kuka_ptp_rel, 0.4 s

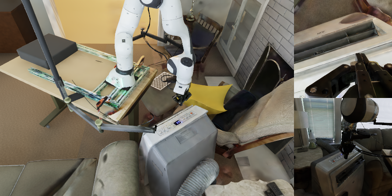R joints 32 18 -30 -148 40 163 12, 431 -27 390, 3 2 -100, 72 69 4, 0. Camera 599 -874 1298, -31 62 -72, 89 45 0

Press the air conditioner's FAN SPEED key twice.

PTP_REL {A1 0.86, A2 1.95, A3 -2.45, A4 1.32, A5 -6.12, A6 4.05, A7 -5.53}
GRIP(0.0)
